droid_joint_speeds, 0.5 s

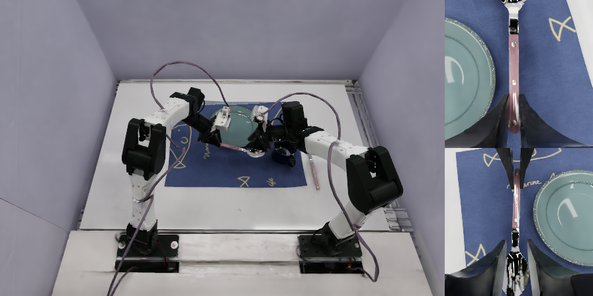R joints 22 95 58 -1 -49 -29, 338 -42 142, 18 89 -41, 98 -22 -3, 27. L joints -19 121 95 -59 51 84, 362 70 97, -22 -76 -61, -97 26 2, 12. Camera -178 53 960, 51 0 -86, 0 -100 0

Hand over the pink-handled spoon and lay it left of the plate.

[0.00, -0.01, -0.01, 0.00, 0.01, 0.00, 0.72, 0.00, 0.00, 0.00, 0.00, 0.00, 0.00, 1.00]
